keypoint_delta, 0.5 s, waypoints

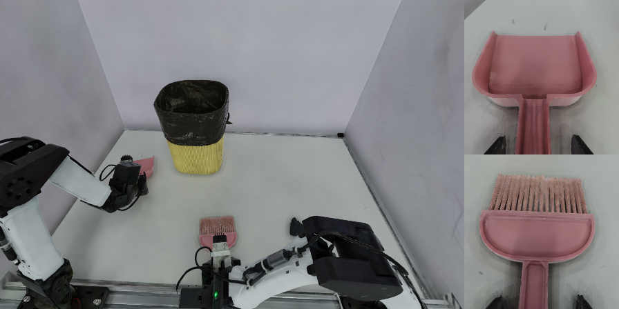R -19 668 278, -7 61 79, 99 -2 10, 55. L -353 646 559, -22 57 79, 96 0 27, 56. Camera 682, 1 66 75, 100 -2 0

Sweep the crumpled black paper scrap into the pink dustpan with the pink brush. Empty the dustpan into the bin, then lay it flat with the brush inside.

R499499500543500503460502494 L499500499459500489541501512
